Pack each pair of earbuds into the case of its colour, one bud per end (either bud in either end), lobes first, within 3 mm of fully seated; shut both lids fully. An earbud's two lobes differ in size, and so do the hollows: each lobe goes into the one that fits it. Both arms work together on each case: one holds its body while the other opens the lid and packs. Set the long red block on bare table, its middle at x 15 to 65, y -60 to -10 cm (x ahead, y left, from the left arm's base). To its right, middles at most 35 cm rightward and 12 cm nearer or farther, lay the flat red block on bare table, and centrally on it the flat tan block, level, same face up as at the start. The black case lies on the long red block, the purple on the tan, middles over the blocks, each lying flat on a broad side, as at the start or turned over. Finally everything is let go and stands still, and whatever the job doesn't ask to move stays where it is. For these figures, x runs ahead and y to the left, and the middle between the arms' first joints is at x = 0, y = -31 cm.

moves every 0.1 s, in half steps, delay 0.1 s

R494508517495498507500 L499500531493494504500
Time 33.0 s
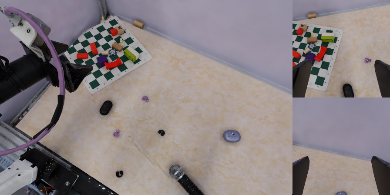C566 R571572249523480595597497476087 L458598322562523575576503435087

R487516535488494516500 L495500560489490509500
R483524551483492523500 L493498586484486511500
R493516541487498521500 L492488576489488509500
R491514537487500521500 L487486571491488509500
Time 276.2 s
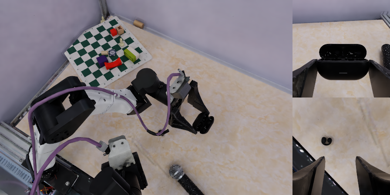C566 R484654256479578559594500533043 L544636289581489442441498419069

R465542508519528505500
R461548504519528505500
R465542508516524505500
R477538515516522505500
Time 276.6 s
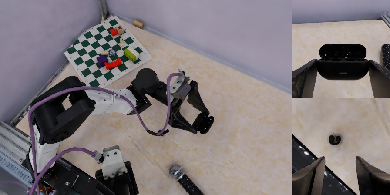C566 R478663252484577561596499527043 L544636289581489442441498419069

R486530524517520506500
R490528526517518506500
R489526525516514505500
R489520525516512505500
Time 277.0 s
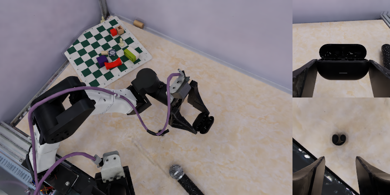C566 R477671251486577563598499522043 L544636289581489442441498419069

R489512525516512505500
R490508524516510505500
R490506524515510503500
R492508523513510502500
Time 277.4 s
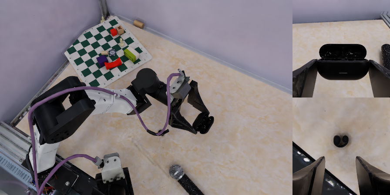C566 R476674251486576564598500521043 L543636289581489442441498419069

R494510522513510502500
R497506523513510502500
R498500522513510502500
R497494523513508502500
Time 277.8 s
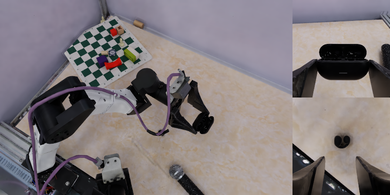C566 R476677251487576564598500520043 L543636289581489442441498419069

R495492524514508501500
R497492523513508499500
R498494522512508500500
R499494519509508500500
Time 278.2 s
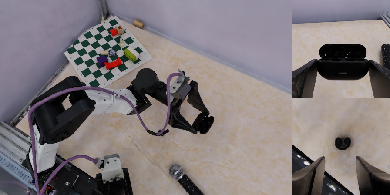C566 R475677251487574566598500519043 L543636289581489442441498419069

R499494514507506501500
R500492512505504502500
R498492508
R496494505
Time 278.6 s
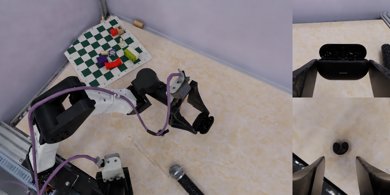C566 R476677253489572568599499517043 L543636289581489442441498419069

R497496502
R498496501
R498496501
hold
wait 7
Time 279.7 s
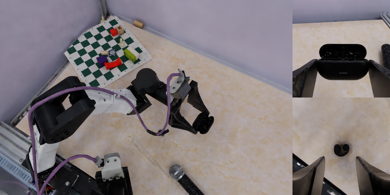C566 R475676254489571569599499516043 L543636289581489442441498419069

hold
R501516506
R501526513
R500532516
R500540516
R501538513
R501534511499494498500
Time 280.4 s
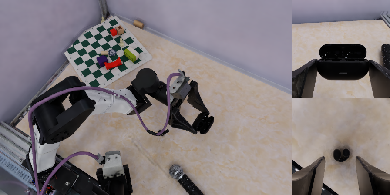C566 R475679256489571569599500515043 L543636289581489442441498419069

R504534507499494498500
R505536504499494498500
R506540499498494497500
R509544495497496495500
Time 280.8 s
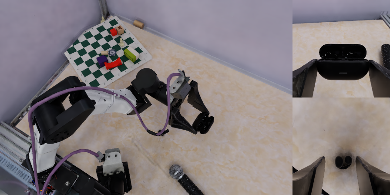C566 R474680258488570570599501516043 L543636289581489442441498419069

R510540494497496495500
R512532493497496495500
R512526493497496495500
R512524493497496495500
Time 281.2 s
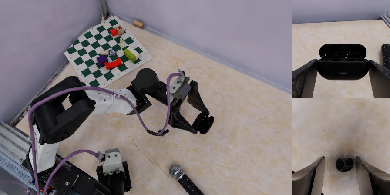C566 R474683258487570570599501516043 L543636289581489442441498419069

R514524492497496495500
R514524492495496496500
R512522493495498496500
R507516496
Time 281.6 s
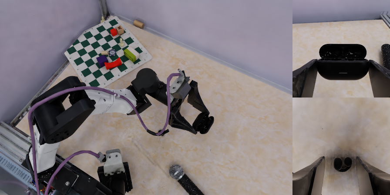C566 R475684258488571569599500517043 L543636289581489442441498419069

R501508497
hold
hold
hold
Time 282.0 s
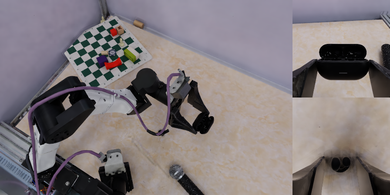C566 R475685257488572569598500518043 L543636289581489442441498419069

R501502497500500500460
R502500499500500500460
R502502499499500498469
R503502498499500498476
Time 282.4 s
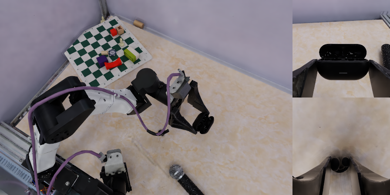C566 R475685257487571569598500518025 L543636289581489442441498419069

R503502498499500498476
R503500496499500498476
R503502498
R502502499
R503502498
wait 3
R502480499 L479486516
R500460500 L458472532499500498490
R500440500 L439458548
R502428508500508500490 L423450555
R499414523503516505490 L417454549
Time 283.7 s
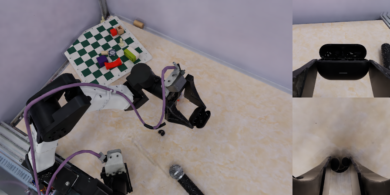C566 R477685256490574567598497518025 L539632294581488442442499419069

R496408534505522509490 L415464536
R504420548506536510490 L438486516497506506490
R519436558507550508490 L460506502493506508490
R528450567508560507490 L480516488491504509490
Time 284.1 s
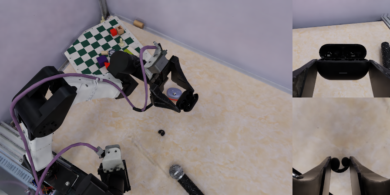C566 R476677259495576565599497511025 L529623302581487443443504418069

R535470567509564504490 L487520489491502509490
R541488562507564501490 L491522491491502509490
R545490560509564500490 L492520493493500508490
R541500557512558500490 L494516494492500507490
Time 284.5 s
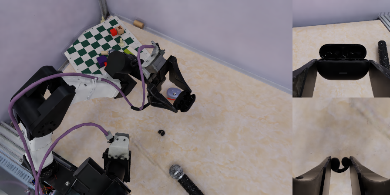C566 R480675267512576564599497485025 L528624301580488441441502419069

R535508551514550501490 L498512497496500505490
R529512539514538501490 L500504500
R517514530514526501490
R506506527515518503490
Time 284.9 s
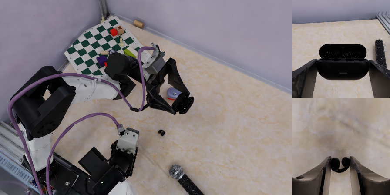C566 R485680271526575560594495466025 L527625301580489442441499419069

R501502527515514503490
R498502526515512503490
R500502525515510503490
R499502523515508503490
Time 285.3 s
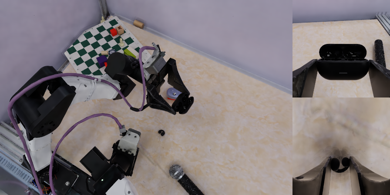C566 R486683272528575560593495463025 L527626301580489442441498419069

R501502522513508502490
R503506521513508502490
R504506519512508500490
R504500519513508502490
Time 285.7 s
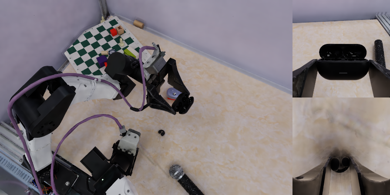C566 R485685272528575561593496462025 L527626301580489442441498419069

R505498518512508500490
R507498517510508501490
R506498515509508500490
R508498514509506500490
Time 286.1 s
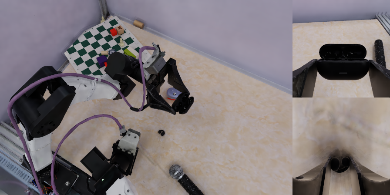C566 R485685273527574562592498462025 L527626301580489442441498419069

R507498512509506500490
R505498509506504499490
R504498507
R502498503
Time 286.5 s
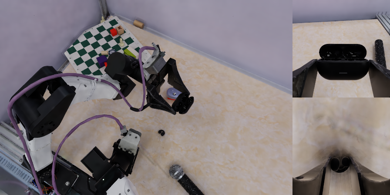C566 R486685274529572564592499460025 L527626301580489442441498419069

hold
hold
R499500498498500501524
R499500498498500501524
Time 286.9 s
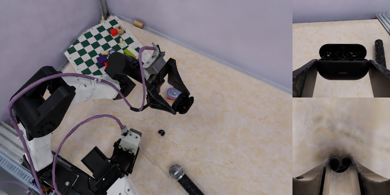C566 R486685275529571564591499459026 L527626301580489442441498419069

R499500498498500501522
hold
R496500497
R496500497
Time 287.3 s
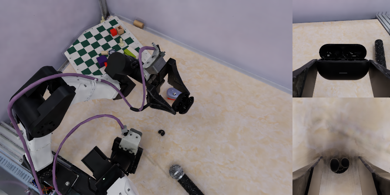C566 R486685275530571564591499459048 L527626301580489442441498419069

R496500497
R496500497
R496500497
R496500497
R496500497
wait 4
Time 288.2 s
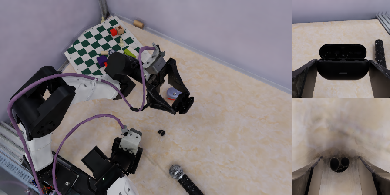C566 R486685275530571563591499459048 L527625301580489442441498419069

R498482501 L519518485
R498466501 L538534470499498498490
R498462501 L541538470
R494436497 L550554463494494501490
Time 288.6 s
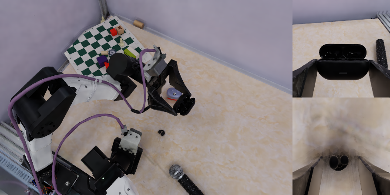C566 R486685274530573562591497459048 L529626298580489441440501420069

R491416491507500501500 L552566466493490504490
R488412491510500501500 L547570478492488507490
R488410491524500498495 L535562489492490507490
R486414492536498491495 L524552505493492508490
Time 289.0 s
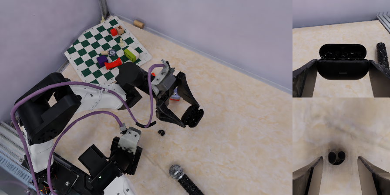C566 R486680273531573560591495459048 L535629291579488440440503420069

R490426494549500484500 L514550513493492508490
R499438498556502480500 L511550512491494509490
R507448501560504480500 L510548510491494509490
R507446505564506483500 L510548510490494510490
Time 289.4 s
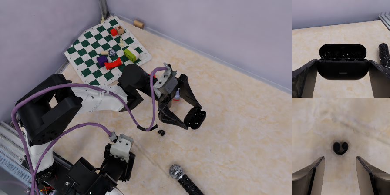C566 R483676270533563570592493462044 L536630291580487441441504419069

R503454510558506488500 L508544507491496509490
R501462513548506496500 L505530504494498506490
R501472513538506499500 L501510502
R504482511531506499500
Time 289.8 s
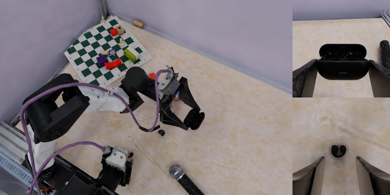C566 R484675269537547580592494462044 L537636292582489444443498418069

R504488507527504499500 L499492498
R504494503523504496500 L499492498
R503502498520504495500 L499492498
R502504499519502494500 L499492498
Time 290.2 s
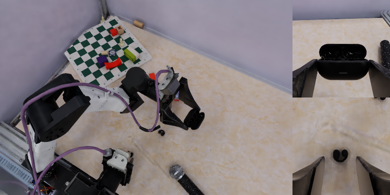C566 R484675270537542583592498460044 L537636292582489444443498418069

R503500498518502495500 L499494498
R506494499516502496500 L499494498
R504486500514502497500 L499496498
R504484500513502495500
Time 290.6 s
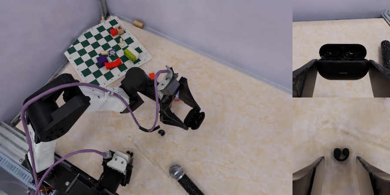C566 R483677270537541584592499460044 L537636292582488444443499418069

R506484499512502493500
R508486498512502493500
R508486498510502494500
R506488499509502495500
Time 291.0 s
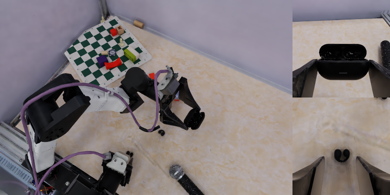C566 R483677270538538584592499460044 L537636292582488444443499418069

R504488503505502497500
R501492502
R500496500
R498498501
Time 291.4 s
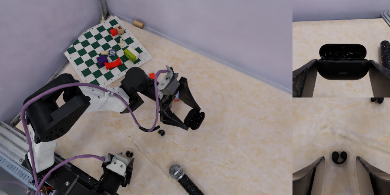C566 R484676270539534585591498459044 L537636292582488444443498418069

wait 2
R501512511
R505524518
R507528521498498501500
R510538522
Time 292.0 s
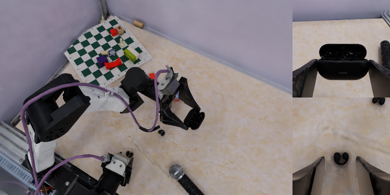C566 R484675271538534586591499460044 L537636292582488444443498418069

R513544520
R511542519
R509540516
R507538512495498503500
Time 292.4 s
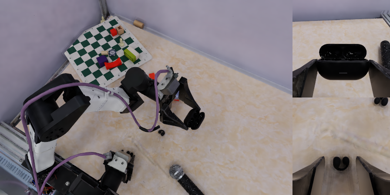C566 R485679273539533586591498460044 L537636292582488444443498418069

R506538510495498503500
R505542509495498503500
R504538507495498503500
R503534505495498503500
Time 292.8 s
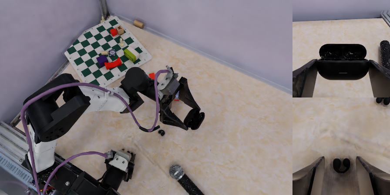C566 R485681274539532587591499460044 L537636292582488443443498418069

R505526504493498504500
R505524504493498504500
R506524503493498504500
R504524503493498504500
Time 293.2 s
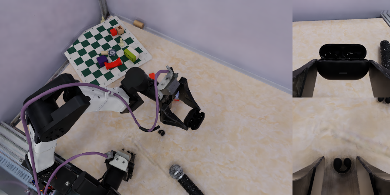C566 R485682274538532587592499460044 L537636292582488443443498418069

R504522503494498501500
R500516500
R497510499
R499506498
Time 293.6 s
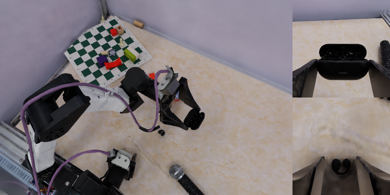C566 R486684275538534586592499460044 L537636292582488443443498418069

R501506497
R501506497
R501506497
R501506497
R501506497
R501506497
R501506497
R501506497
R501506497
R501506497
R501506497
R501506497
R501502497
R501500497
R501500497497500499460
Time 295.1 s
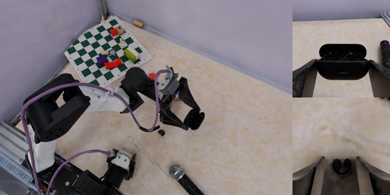C566 R486684275538534586592499460044 L537636292582488443443498418069

R501500497497500499460
R503498498497500499468
R503498498499500498476
R503498498499500498476
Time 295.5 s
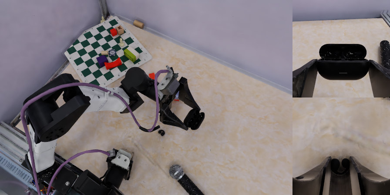C566 R485684275537534586592501460025 L537636292582488443443498418069

R505498497498500497476
R505498497
R505498497
R505498497
R505500497
R505498497
R505498497
R505498497
R505498497
R505498497
R505498497
R505498497
R505498497
R505480497 L490486526500492500490
R503462498 L481472552500486500490
R503444498 L472460573500482500490
R502440499 L474466569500482500490
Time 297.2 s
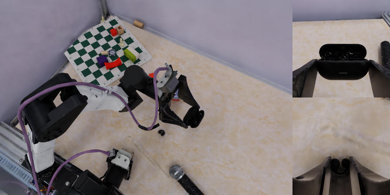C566 R485684275537535586592500461025 L536633294583488445445499417069

R503422505498500501490 L473470570499482503490
R503404514499500503490 L470476565497482504490
R505386522501500506490 L466472574497480504490
R501382527507502508490 L470476565499482503490
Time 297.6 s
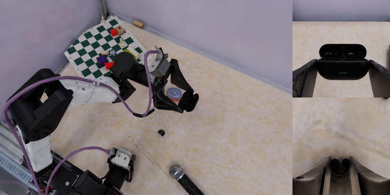C566 R487683273537540584593491463025 L531627305588488453453499412069

R511376535503500510490 L466474567499482503490
R521378541498496508490 L464474563499482503490
R534374545490492506490 L458470569499480503490
R528382542495494507490 L463474562500482500490
